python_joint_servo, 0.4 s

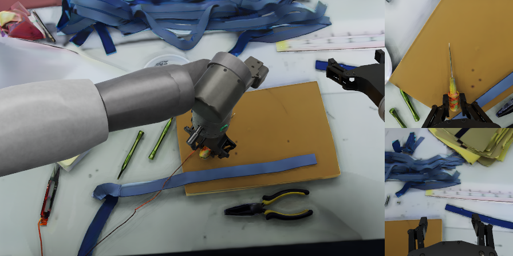R joints -9 20 -1 -124 28 61 -12, 466 -245 165, 80 7 -60, 10 -99 2, 72. L joints -76 12 104 -78 -141 55 56, 378 -2 36, 0 0 -100, -65 -76 0, 18. Camera 120 49 856, 34 -3 -94, -8 -100 0
right.servo_j([-0.149, 0.355, -0.012, -2.164, 0.497, 1.058, -0.204])
right.gripper.move(0.072)
left.servo_j([-1.328, 0.212, 1.810, -1.361, -2.458, 0.955, 0.969])
left.gripper.move(0.018)

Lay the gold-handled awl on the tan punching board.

left.servo_j([-1.338, 0.216, 1.810, -1.375, -2.470, 0.954, 0.978])
left.gripper.move(0.036)
